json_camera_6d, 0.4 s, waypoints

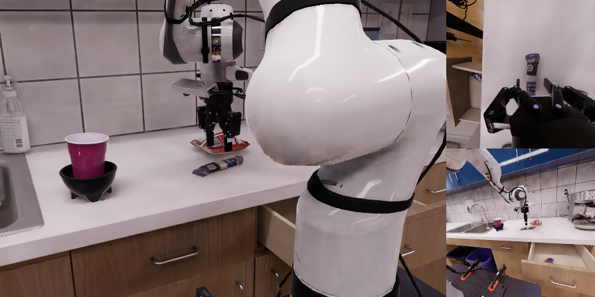R -11 -6 1095, 1 96 27, -68 -19 71, 66. Camera 568, 0 -96 -29
{"arm": {"position": [-0.011, -0.006, 1.095], "rotation": [-0.737, 0.193, -0.647, -0.675, -0.194, 0.711], "gripper": 0.066}}

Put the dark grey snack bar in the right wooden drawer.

{"arm": {"position": [-0.015, 0.039, 1.113], "rotation": [-0.754, 0.187, -0.629, -0.657, -0.221, 0.721], "gripper": 0.066}}
